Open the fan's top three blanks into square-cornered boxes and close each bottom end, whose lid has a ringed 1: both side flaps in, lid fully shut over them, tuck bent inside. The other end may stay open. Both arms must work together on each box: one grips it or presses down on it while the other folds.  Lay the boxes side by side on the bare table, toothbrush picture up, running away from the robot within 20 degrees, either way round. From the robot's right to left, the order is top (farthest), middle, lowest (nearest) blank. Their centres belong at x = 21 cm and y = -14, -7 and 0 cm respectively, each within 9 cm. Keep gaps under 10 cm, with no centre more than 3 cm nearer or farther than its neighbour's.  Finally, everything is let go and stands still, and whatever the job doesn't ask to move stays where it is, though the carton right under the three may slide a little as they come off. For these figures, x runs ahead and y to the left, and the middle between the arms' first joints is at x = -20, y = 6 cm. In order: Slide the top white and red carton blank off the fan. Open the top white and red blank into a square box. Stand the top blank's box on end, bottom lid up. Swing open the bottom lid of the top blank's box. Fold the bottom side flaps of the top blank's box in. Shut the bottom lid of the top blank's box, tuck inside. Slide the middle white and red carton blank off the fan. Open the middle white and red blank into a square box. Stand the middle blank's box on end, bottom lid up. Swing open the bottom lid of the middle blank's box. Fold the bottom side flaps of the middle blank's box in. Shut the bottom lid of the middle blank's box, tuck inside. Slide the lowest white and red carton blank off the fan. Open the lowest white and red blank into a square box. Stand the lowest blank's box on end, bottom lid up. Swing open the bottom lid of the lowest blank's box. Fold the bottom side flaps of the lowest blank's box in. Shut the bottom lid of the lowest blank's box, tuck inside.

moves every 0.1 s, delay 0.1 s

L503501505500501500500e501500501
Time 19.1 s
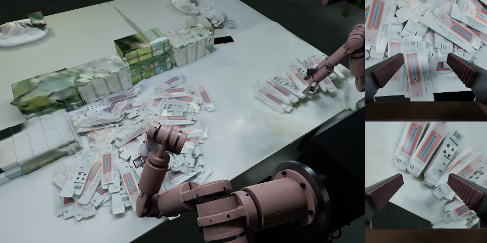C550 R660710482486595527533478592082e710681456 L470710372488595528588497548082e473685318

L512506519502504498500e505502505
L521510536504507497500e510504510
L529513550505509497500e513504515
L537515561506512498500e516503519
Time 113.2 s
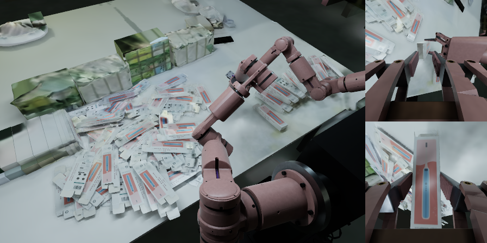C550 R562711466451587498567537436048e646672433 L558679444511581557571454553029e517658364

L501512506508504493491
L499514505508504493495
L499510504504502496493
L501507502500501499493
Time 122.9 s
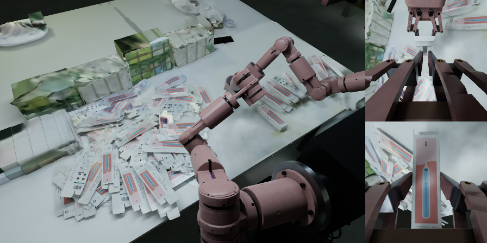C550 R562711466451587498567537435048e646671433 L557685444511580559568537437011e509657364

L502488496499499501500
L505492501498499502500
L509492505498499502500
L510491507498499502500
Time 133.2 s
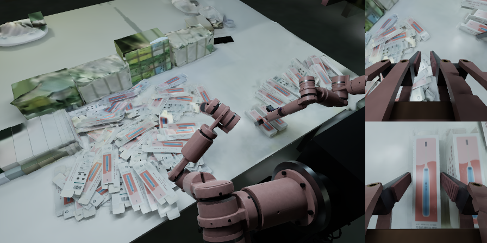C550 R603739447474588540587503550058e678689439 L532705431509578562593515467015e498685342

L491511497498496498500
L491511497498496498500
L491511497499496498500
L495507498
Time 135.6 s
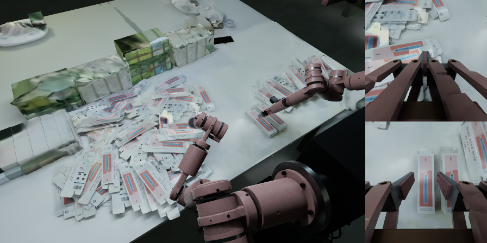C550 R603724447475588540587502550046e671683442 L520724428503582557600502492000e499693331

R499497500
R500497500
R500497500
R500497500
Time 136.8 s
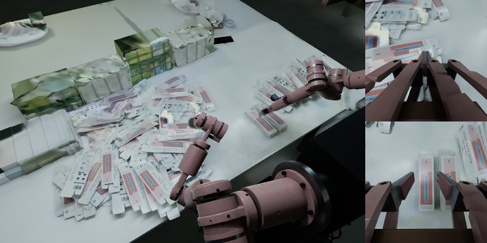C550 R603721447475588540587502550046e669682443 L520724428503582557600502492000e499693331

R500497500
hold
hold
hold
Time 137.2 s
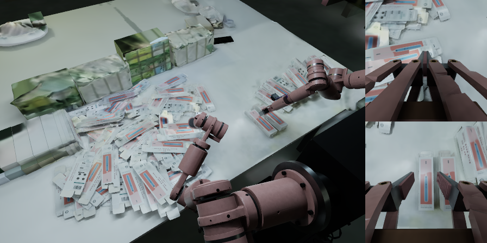C550 R603720447475588540587502550046e669682443 L520724428503582557600502492000e499693331

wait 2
R498500500e500500500
R495501499500497500500e499500499
R490503498499494499500e499500499
R486505497499492498500e497499499
R482505496499489498500e495498499
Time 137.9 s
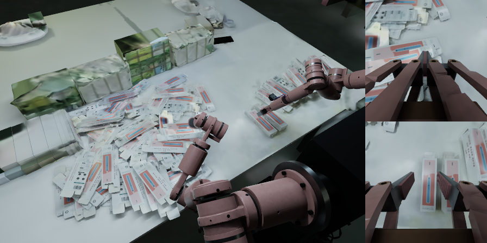C550 R599721446473589537582502557046e668681442 L520724428503582557600502492000e499693331

R478505496498487498500e495498498
R474506495497486498500e493498498
R471506494497485499500e493498497
R469505494498483500500e493498497
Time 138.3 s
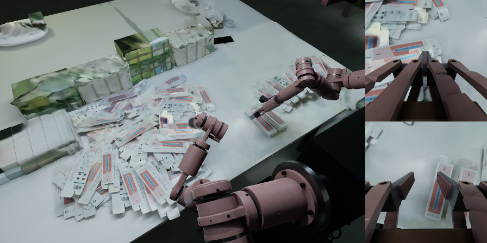C550 R588723444468591527567502574046e666681442 L520724428503582557600502492000e499693331

R467506494498482501500e493497497
R466506494498482502500e492497497
R465505494498482502500e491496497
R465504495498483503500e491496497
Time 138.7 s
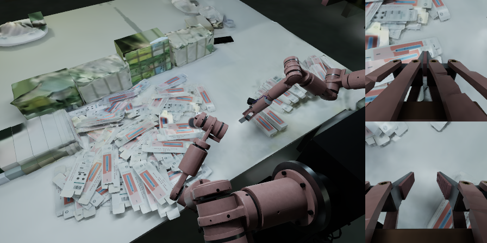C550 R572726441460591513542506590046e663680440 L520724428503582557600502492000e499693331

R465503496499484505500e492497497
R465502497499484507500e493497496
R466501499500485507500e492497496
R468501501501487507500e491496496
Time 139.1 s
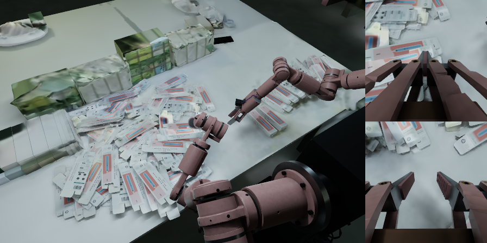C550 R556727440449586501517509598046e659678439 L520724428503582557600502492000e499693331

R469500502501488508500e492496497
R472499504502490507500e493496497
R474499506503492507500e493496497
R477500506502493507500e495497497
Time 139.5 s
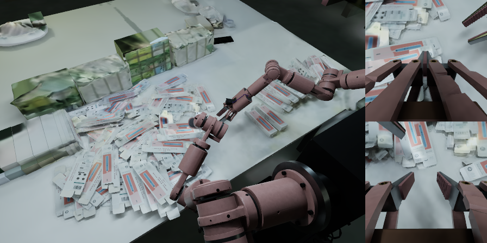C550 R543726442440580494499506600046e656676438 L520724428503582557600502492000e499693331

R480500507502494507500e495498497
R484500507503495506500e496498498
R487501507503497504500e496498498
R490501506502498503500e496498498
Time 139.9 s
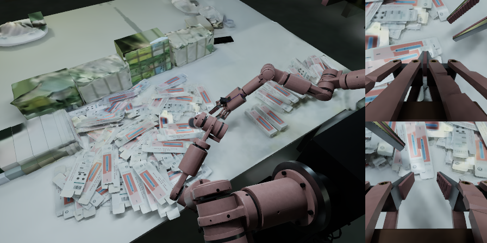C550 R536727445433574493491502600046e654675437 L520724428503582557600502492000e499693331

R493500504501498503500e498499499
R496500502e499499500
Re499500500
hold
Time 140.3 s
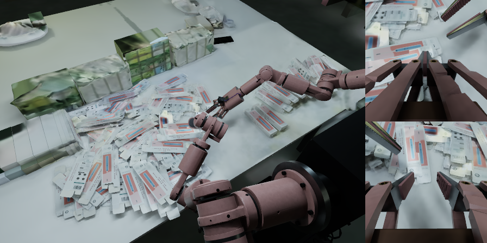C550 R533726446431572492489501599046e653675436 L520724428503582557600502492000e499693331

hold
hold
hold
R496504499501500500486 L500504499
R491508498501500500486 L500508499
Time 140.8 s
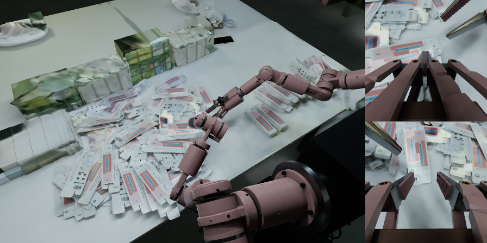C550 R533727446431572492489500599042e652674435 L520724428503582558600501492000e499694331

R489508496500500500490 L500509499
R492505496 L500507499
R493505497500500500489 L500507499
R490507497500500500489 L501509499
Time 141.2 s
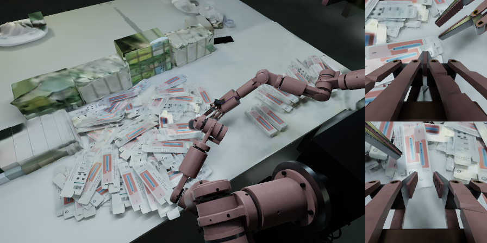C550 R529730445431572493489500599028e648672433 L520728428504582558600501492000e499695329

R489508496500500500493 L501510499
R491506496 L500508499
R493508497 L500508499
R493511498 L500509499
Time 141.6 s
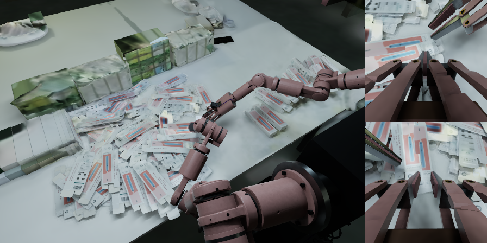C550 R525734444431572493489499599021e645669430 L520731428504582558600501492000e500696327

R495511498 L500508499
R499509498 L500509499
R503511500 L500511500
R504508501 L500510498
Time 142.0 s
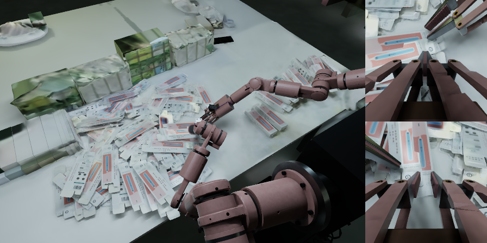C550 R524737443431572493489499599021e643668429 L520735428504582558600501492000e500697326

R505504501 L500508497
R508503502 L499505498
R509503502 L499502499
R511504503 L500502499
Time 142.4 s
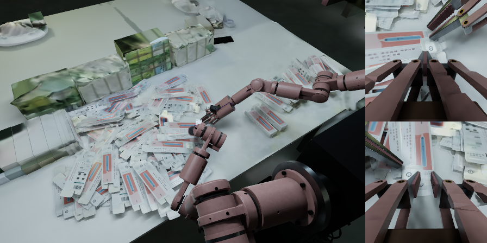C550 R526738443430571493489500599021e646672429 L520736428504581559600501492000e500698324

R514504504 L500502499
R512503504 L500502499
R511503503 L500502499
R513502503 L499501499
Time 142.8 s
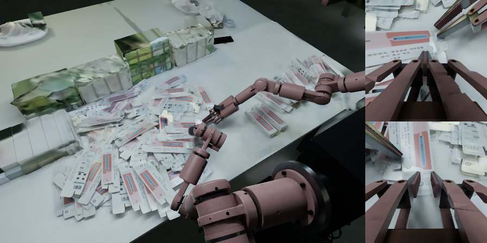C550 R531739445430571493489500599021e651677431 L520736428504581559600502492000e500698324

R514502504
R514502504 L500502499
R514502504 L500502499
R510502503 L500502498
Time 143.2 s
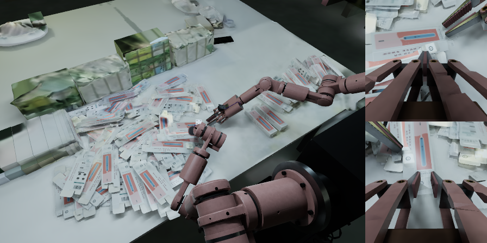C550 R536739446430571493489499599021e657681433 L520736428504581559600502492000e500698324

R511502503 L500502498
R514502504500502499500
R514502505500503499500
R514501504500503500500
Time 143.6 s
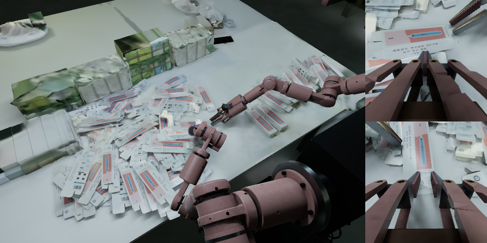C550 R541739447430572494491500600021e662684435 L520736428504581559600501492000e500698324

R515501503500503500500
R514502503501503500500
R512502503
R512501503500502500500
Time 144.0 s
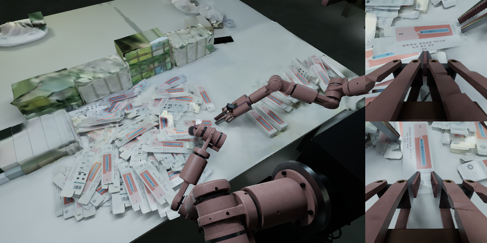C550 R547739449430571498496499600021e668687435 L520736428504581559600501492000e500698324

R514501504500503499500
R514502504500503499500
R514502504500503500500
R515501504
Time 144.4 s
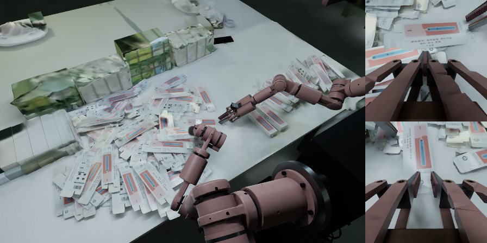C550 R552739450430571501500499600021e673690436 L520736428504581559600501492000e500698324

R515501504500502500500
R512502503500503500500
R512502502500503499500
R514502503500503499500
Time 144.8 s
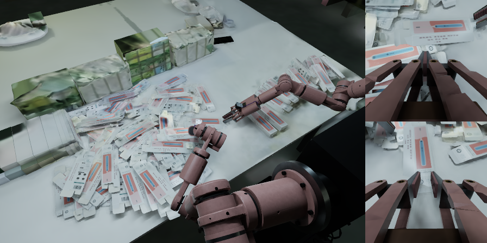C550 R558739451430571504505499600021e679692436 L520736428504581559600501492000e500698324

R514501504500503500500
R514502504
R514502504500502500500
R515501504500503500500
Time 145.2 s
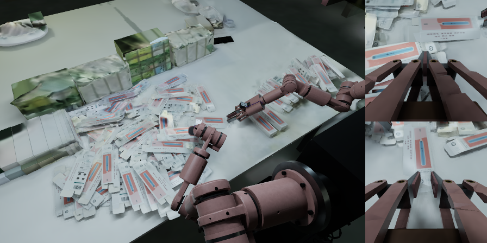C550 R563739453430571506508499600021e684694436 L520736428504581559600501492000e500698324

R512501503500503499500
R512502503500503499500
R514501503500503500500
R515502504
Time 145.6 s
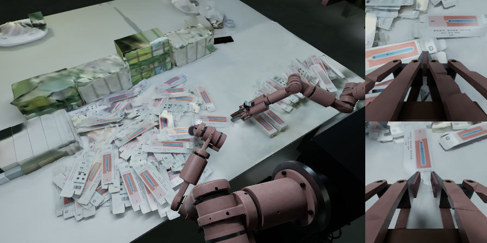C550 R569739454430571509513500599021e689695436 L520736428504581559600501492000e500698324

R514502504501502500500
R514502504501503499500
R515501503500503499500
R512501503
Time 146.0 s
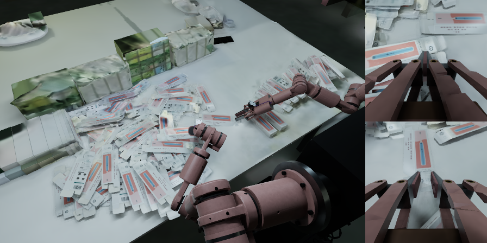C550 R575739456431571512517499599021e694696435 L520736428504581559600501492000e500698325

R508502502 L500495499
R506501501 L500490499
R504498501 L501489504
R502495501 L502490509
